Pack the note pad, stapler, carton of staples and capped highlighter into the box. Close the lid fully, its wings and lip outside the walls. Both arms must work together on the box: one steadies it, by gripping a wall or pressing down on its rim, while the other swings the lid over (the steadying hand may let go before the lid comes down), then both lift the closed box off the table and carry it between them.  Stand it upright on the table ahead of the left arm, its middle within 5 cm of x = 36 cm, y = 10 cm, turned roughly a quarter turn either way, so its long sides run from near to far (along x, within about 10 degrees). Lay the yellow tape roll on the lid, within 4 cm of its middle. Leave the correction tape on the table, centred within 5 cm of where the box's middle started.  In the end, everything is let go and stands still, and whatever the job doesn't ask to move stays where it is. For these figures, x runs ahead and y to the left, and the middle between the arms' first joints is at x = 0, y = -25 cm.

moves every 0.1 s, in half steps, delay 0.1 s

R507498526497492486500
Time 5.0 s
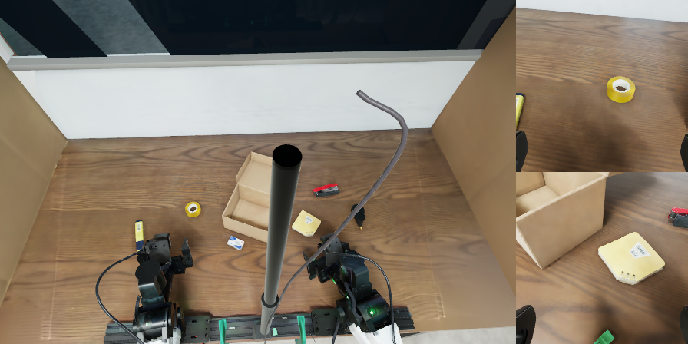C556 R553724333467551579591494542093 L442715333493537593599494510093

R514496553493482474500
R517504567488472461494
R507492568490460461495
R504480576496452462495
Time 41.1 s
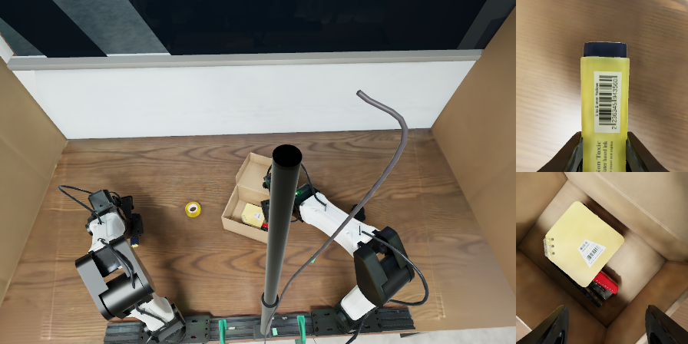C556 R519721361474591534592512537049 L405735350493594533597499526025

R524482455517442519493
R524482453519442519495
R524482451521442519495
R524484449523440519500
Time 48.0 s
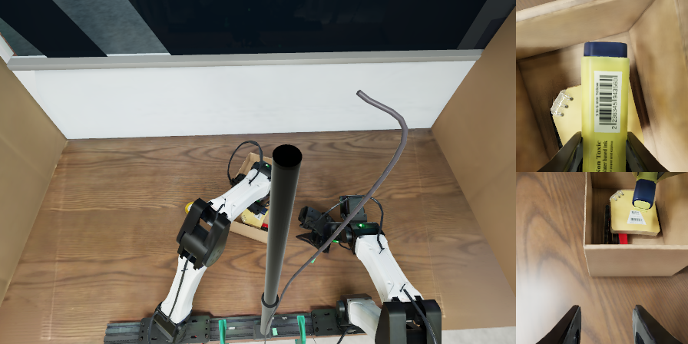C556 R538718343430566529536497593035 L503730372477595520557497582025

L500552494496498510490
L500546494498498510490
L502544494498500508490
L500544494498500508490
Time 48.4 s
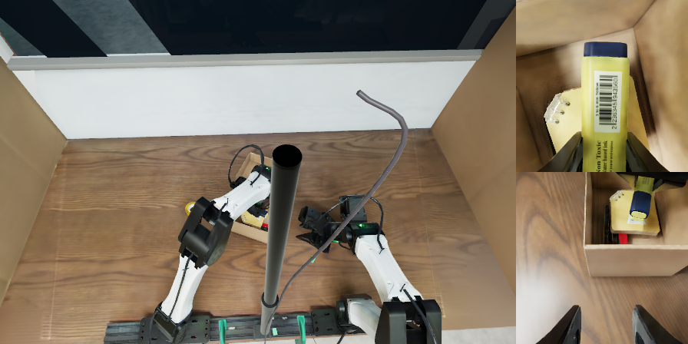C556 R538718343430566529536497593035 L502734372476595520557497582025

L500544494498500508490
L500540492498500508490
L500536492496500510490
L500530494496500508490
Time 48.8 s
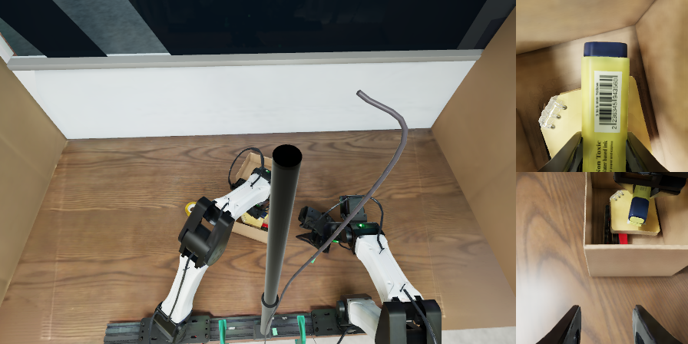C556 R538718343430566529536497593035 L502737372476595520557497582025

L502528494498500508514
L502524494498500508512
L502524494498500508510
L502520496498500506500
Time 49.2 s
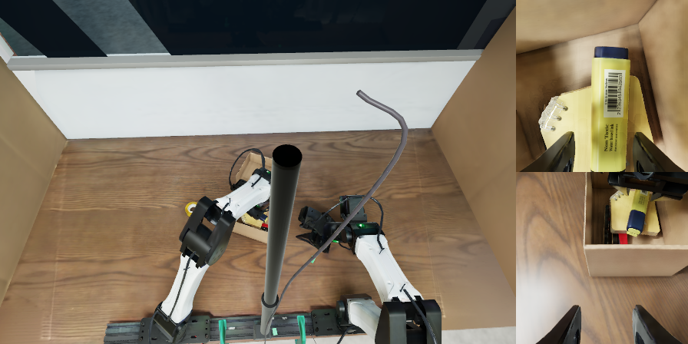C556 R538718343430566529536497593035 L502738371475595519557498582036

L502510498
L500502502
hold
hold
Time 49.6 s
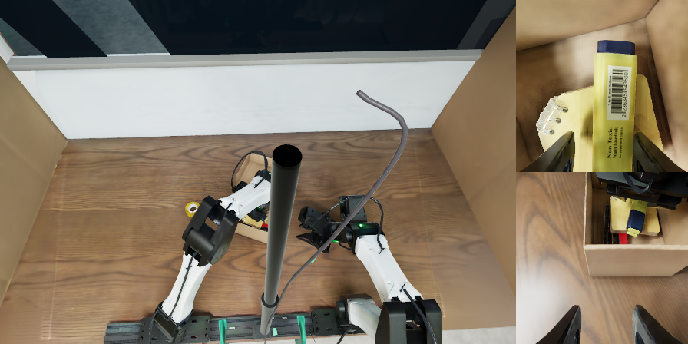C556 R538718343430566529536497593035 L502740371473594519557500582036

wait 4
L504468504502500498500
L508438508504500496500
L513412515508500492500
L515418519512500491500
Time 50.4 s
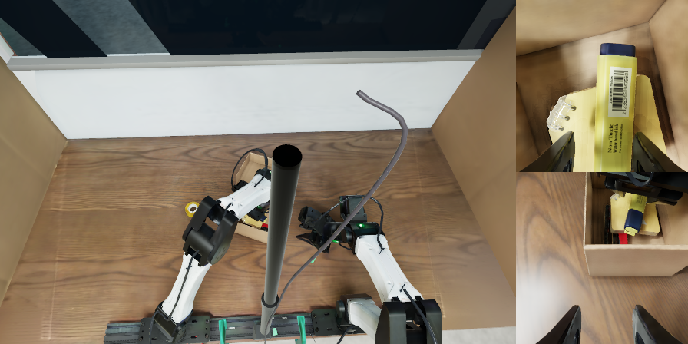C556 R538718343430566529536497593035 L502737370471594517557502582036

L503410518509510486500
L491396516507520484500
L493398516507520482500
L483414519507530478492
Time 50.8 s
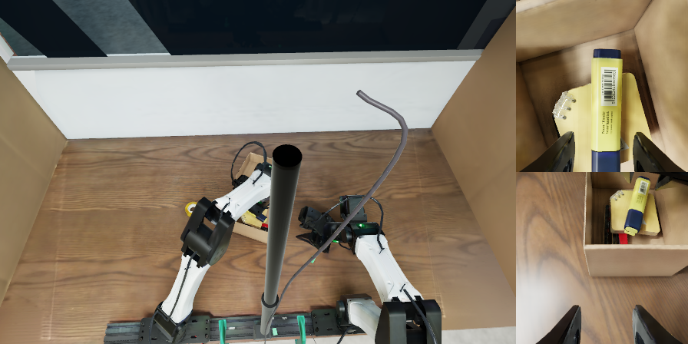C556 R538718343430566529536497593035 L502730372474595519560501580036

L471442517503540478492
L463460510501552478490
L460468506499558480494
L466470504503560482491
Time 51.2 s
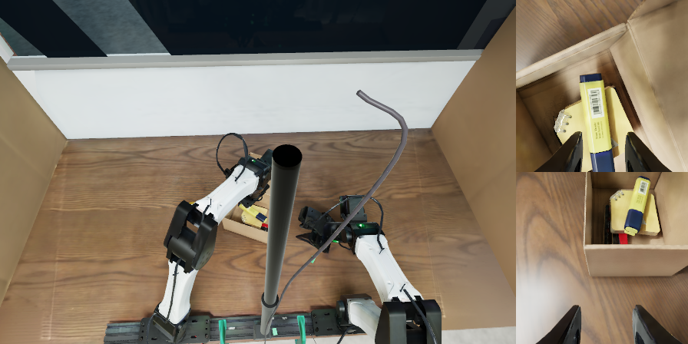C556 R538718343430566529536497593035 L498723376486596526572491569025

L470470505505562482494
L472474505507562482492
L472476505509564482495
L474478505511564482494
